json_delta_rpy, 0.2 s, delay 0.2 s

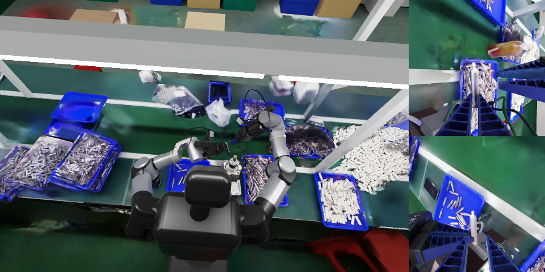R 479 -164 260, -2 62 -78, 44 -70 -56, 26. L 450 -137 232, 43 -65 -62, 5 -67 74, 10. Camera -183 -10 1378, 53 1 -85, 6 -100 3

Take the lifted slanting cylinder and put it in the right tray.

{"right": {"position": {"x": 0.5, "y": 0.2, "z": -0.2}}, "left": {"position": {"x": -0.5, "y": -0.8, "z": -0.1}, "rotation": {"roll": -0.1, "pitch": 0.0, "yaw": -0.1}, "grip": 0.00}}
